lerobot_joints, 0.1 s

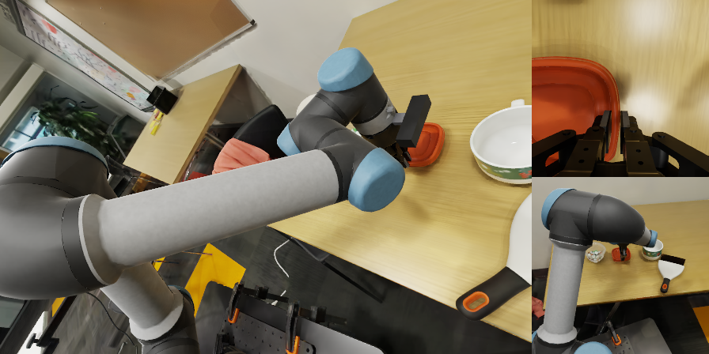R joints -221 -54 96 -131 -90 62, 570 -316 48, -1 1 -100, -97 22 1, 9. Camera 241 -516 585, 36 71 -60, 27 -70 -67
{"j1.pos": -221.0, "j2.pos": -54.1, "j3.pos": 95.9, "j4.pos": -131.2, "j5.pos": -89.8, "j6.pos": 62.0, "grip.pos": 10}

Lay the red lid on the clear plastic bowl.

{"j1.pos": -221.0, "j2.pos": -55.7, "j3.pos": 95.2, "j4.pos": -129.3, "j5.pos": -89.7, "j6.pos": 62.0, "grip.pos": 0}
